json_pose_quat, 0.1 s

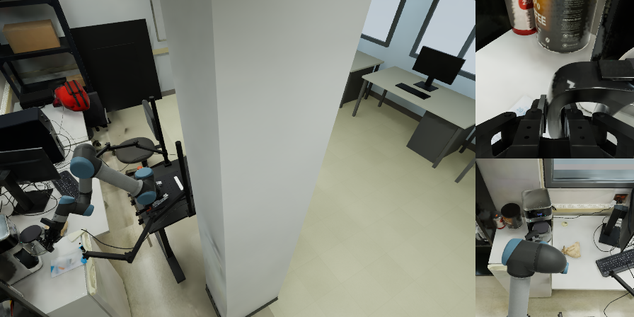R 654 119 289, 65 45 -62, 56 -83 -1, 13. Camera 105 1412 1740, -38 -64 -67, -86 52 0
{"arm": {"position": [0.654, 0.119, 0.289], "rotation": [0.132, -0.860, -0.263, -0.416], "gripper": 0.013}}

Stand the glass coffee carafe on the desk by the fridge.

{"arm": {"position": [0.640, 0.117, 0.291], "rotation": [0.131, -0.860, -0.264, -0.417], "gripper": 0.000}}
